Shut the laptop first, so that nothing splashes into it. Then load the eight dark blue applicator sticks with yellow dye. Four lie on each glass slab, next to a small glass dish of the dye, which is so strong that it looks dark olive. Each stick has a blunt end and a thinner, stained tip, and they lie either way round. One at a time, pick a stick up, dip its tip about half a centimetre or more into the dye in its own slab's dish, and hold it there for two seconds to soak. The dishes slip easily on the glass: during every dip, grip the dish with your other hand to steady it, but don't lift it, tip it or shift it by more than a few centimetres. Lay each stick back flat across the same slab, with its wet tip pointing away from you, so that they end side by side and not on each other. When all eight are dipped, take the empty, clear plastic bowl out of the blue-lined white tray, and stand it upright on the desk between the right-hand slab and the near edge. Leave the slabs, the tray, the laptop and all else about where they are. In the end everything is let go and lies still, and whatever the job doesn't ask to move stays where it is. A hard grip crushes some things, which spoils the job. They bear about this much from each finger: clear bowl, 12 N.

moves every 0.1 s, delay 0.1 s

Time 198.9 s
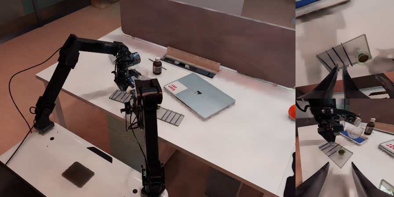C539 R489725521475528593596498526055 L473727540499600499570500428013

L502508503500468499500
L502506502500483499500
L503502501500493498500
L502499501
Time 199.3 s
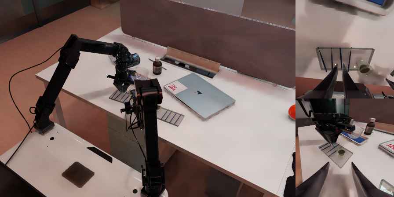C539 R489725521475528593596498526055 L473729541499600498591500458013

L502498502
L502497502
L503497501
L502497501
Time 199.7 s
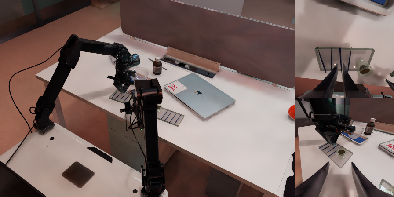C539 R489725521475528593596498526055 L473730541500600498591500459013

L501497501
L501498501
hold
hold
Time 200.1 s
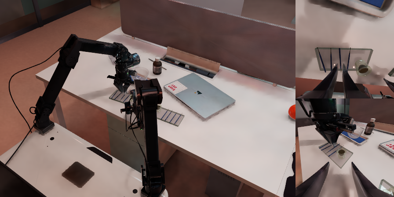C539 R489725521475528593596498526055 L474729541501600499591499459013

hold
L500502503
L500505506500499500500
L500509505
L500513502
L499515500
L499516499
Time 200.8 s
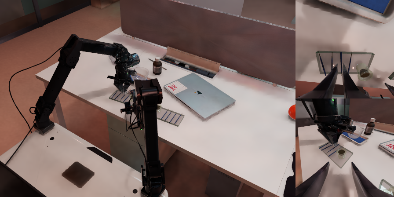C539 R489725521475528593596498526055 L474731543502600499592498461013

L499512499
L500507499
L500506499500500501487
L499506499500500501487
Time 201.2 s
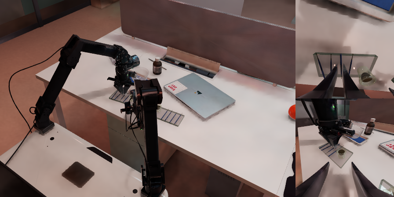C539 R489725521475528593596498526055 L473733543501600500592499461008

L501506499
L501506498
L501506498
L501506499
L501505499
L501505499
R497506512 L501495499
R493513524 L501484499
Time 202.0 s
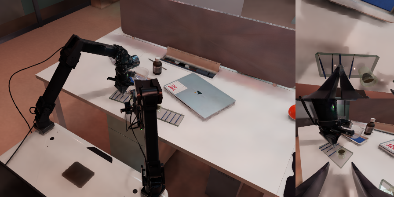C539 R489725522475528593596498526055 L473733543501600500592499461003

R492515526 L498474499502506494498
R493512523 L494469501506512489498
R494508520 L494467504511521479498
R495506517 L495470507515526473498
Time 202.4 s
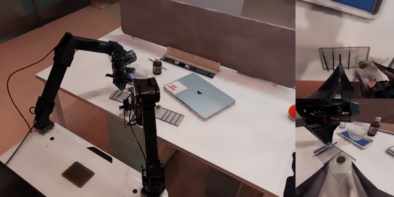C539 R486728532474527593596498527055 L472725542511599503587491452002

R497505509 L499471506518531468498
R500505503 L504470504520534465498
R500505500499501500471 L513473500520535465498
R500504499499501500471 L520476496520534465498
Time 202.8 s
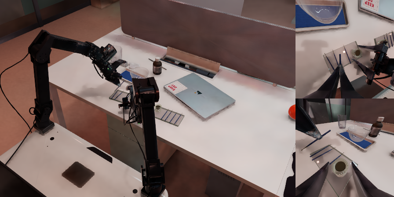C539 R485729535474527593596498527049 L469716543551585510557475422003

R500502499499501500484 L527481490519533466498
R500501500499500500493 L532483486519532466498
R500502499499500500493 L536485484519531467498
R500502499499500500493 L535488483518529468498
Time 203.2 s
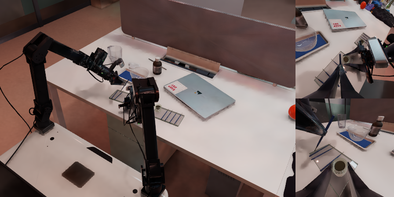C539 R485730535475527593596498527034 L478713539583556497511479403003

L530488484516525472498
L526488485514522475498
L515490491509513485498
L507492497505506493498
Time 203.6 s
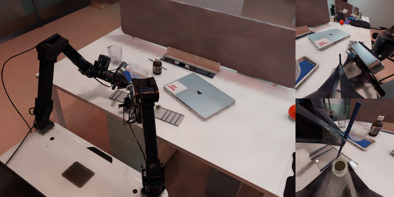C539 R485730535475527593596498527034 L488712534593530478478496402003

L503492500503502497498
L502495500502501498498
L501496500
L501496500
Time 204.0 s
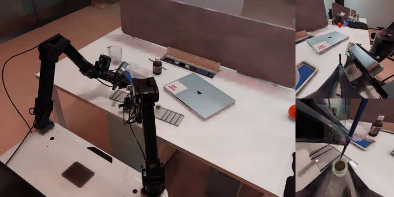C539 R485730535475527593596498527034 L489711533593527477476499403003

L501497500
L501498500
L500498500
hold
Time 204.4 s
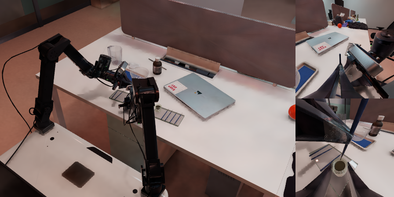C539 R485730535475528593596498527034 L490710533593527476475500403003

hold
L499506498
L499513497
L499516497
L499516498
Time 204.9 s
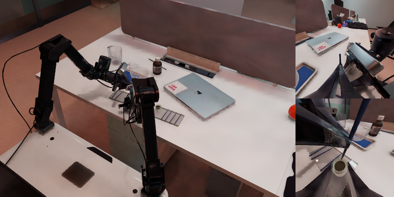C539 R485730535475528593596498527034 L489712533594526476475501403003

L499513499
L499513500
L500509500
L500505500
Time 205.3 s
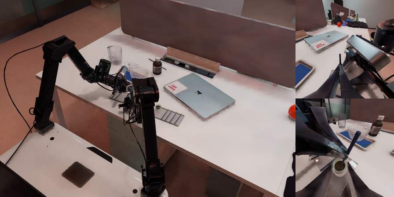C539 R485730535475528593596498527034 L489716532594526476475501403003

L499503500
L499504500
L499504500
L499503500
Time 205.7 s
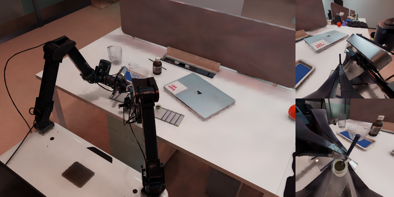C539 R485730535475528593596498527034 L489717532594526476475501403003

hold
hold
hold
hold
hold
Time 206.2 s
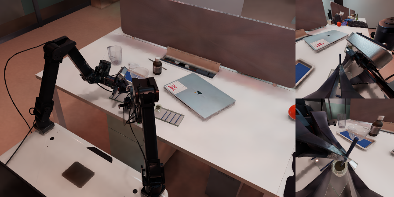C539 R485730535475528593596498527034 L489717532593526476475501403003

hold
hold
hold
hold
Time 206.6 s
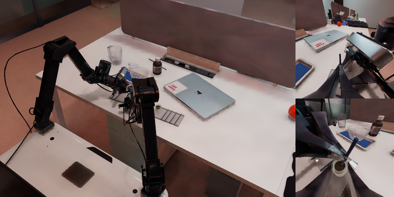C539 R485730535475528593596498527034 L489717532593526476475501403003

hold
hold
hold
hold
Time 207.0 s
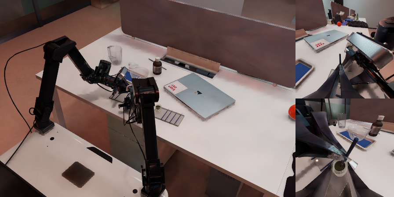C539 R485730535475528593596498527034 L489717532593526476475501403003

hold
hold
hold
hold
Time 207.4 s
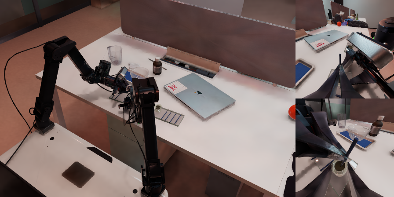C539 R485730535475528593596498527034 L489717532593526476475501403003

hold
hold
hold
hold
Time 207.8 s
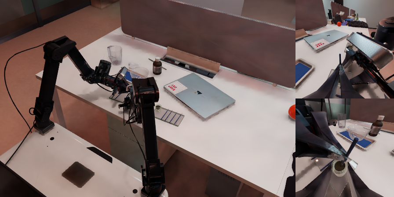C539 R485730535475528593596498527034 L489717532593526476475501403003

L500487500
L500474500501501500498
L496477502507507502498
L491490503511513505498
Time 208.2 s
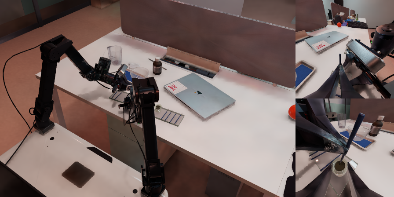C539 R485730535475528593596498527034 L489712532593527476474503403003

L486503501512516507498
L485504498513517507498
L486504498513517506498
L486505497513518507498
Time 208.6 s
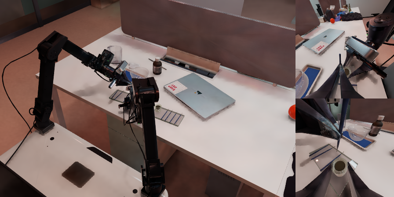C539 R485730535475528593596498527034 L486711536586539467458516411002

L484506497514519507498
L482506499516520508498
L479509501520524511498
L477510502524528513498
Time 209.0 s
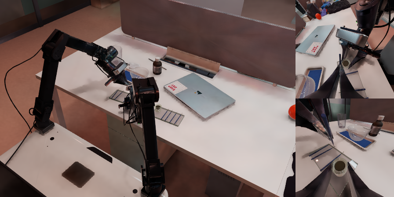C539 R485730535475528593596498527034 L481713537572555458436528428002

L476512500527533514498
L477514500530537516498
L481516498532539517498
L483517499533539518498
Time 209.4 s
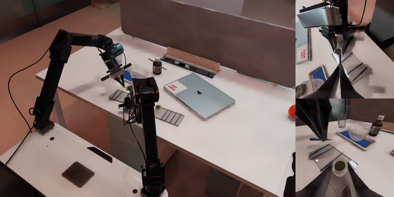C539 R485730535475528593596498527034 L475717540542582461410533472002

L486519500534539518498
L488519501534539518498
L493522501527531514498
L497523501520523510498
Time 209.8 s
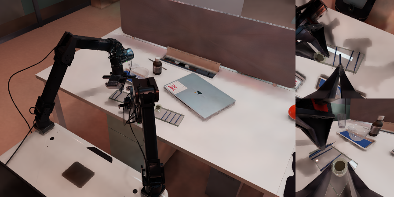C539 R485730535475528593596498527034 L472726539508599488405512530002

L500520501511512505498
L500517500504505503498
L499509499
L497503498
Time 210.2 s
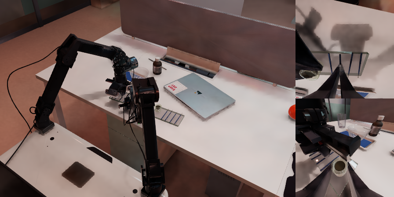C539 R485730535475528593596498527034 L473733539502600502411501545003

L497502498500500502514
L497502498500500502512
L496501498499500502508
L494502499
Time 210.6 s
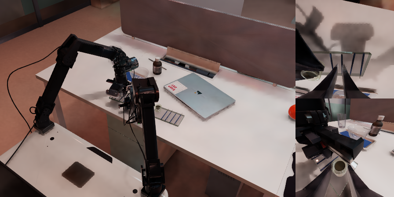C539 R485730535475528593596498527034 L474733539503600502411502545013

L495501498
L495501498
L492490500
L491478502
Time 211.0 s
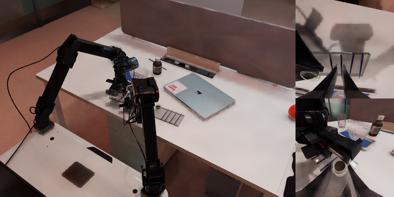C539 R485730535475528593596498527034 L473733538502600501411501545014

L488481508501504499500
L487489513502508497500
L492497509501506498500
L501497504501503497500
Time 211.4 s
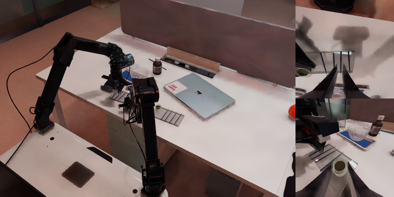C539 R485730535475528593596498527034 L466730541498600500412498548014

L506495501501502496500
L506495500501502497500
L506494501501501497500
L506494501501501497500
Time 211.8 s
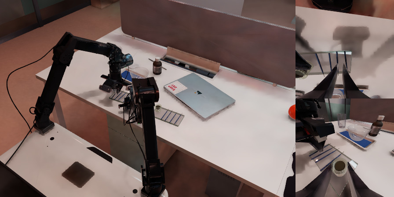C539 R485730535475528593596498527034 L465730542498600501413498550014

L505495501501500497500
L504497500
L502499499
hold
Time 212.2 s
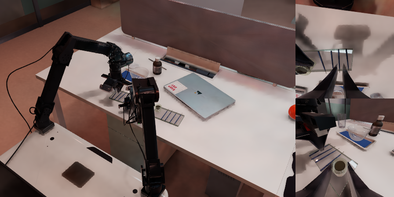C539 R485730535475528593596498527034 L466729542501600502414500550014

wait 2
L501503498500501500500
L502505495
L502509496
L501511498
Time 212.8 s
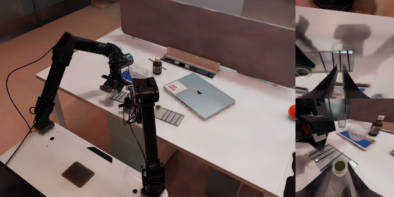C539 R485730535475528593596498527034 L467730541501600502414500551014

L500513500
L500515500
L500511500
L500506501
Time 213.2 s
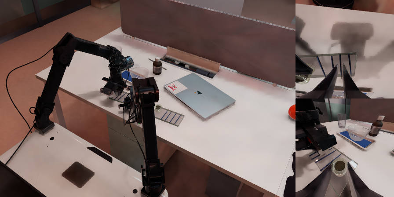C539 R485730535475528593596498527034 L467733541501600502414500552014

L500506501499500501486
L500505500499500501486
L499506500
L498506500
